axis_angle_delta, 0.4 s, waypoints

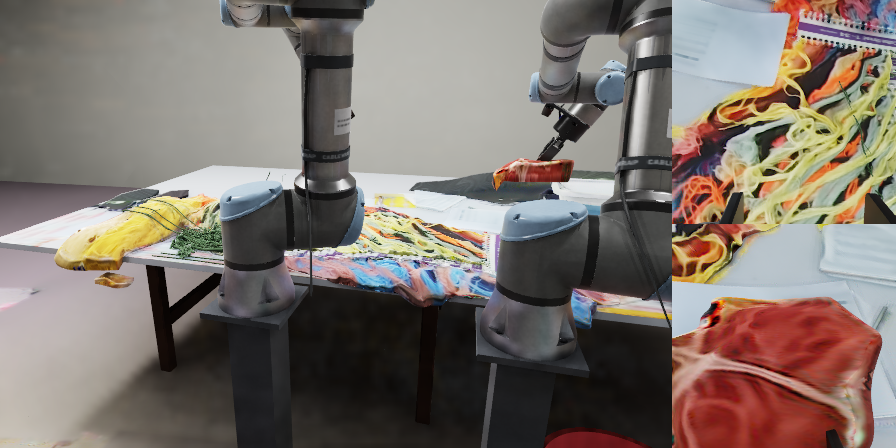R 654 -327 184, 10 52 -85, 98 -18 1, 32. L 457 177 332, 4 -51 -86, -99 -11 2, 72. Camera -728 -120 425, 92 26 -31, 27 -96 0

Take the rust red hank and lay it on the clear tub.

right position: -0.9 -12.9 -2.7; rotation: 0.27 -0.13 -0.95 3.1; gripper: 0.0
left position: 0.0 0.0 0.0; rotation: 0.70 -0.71 -0.04 0.1; gripper: 7.2
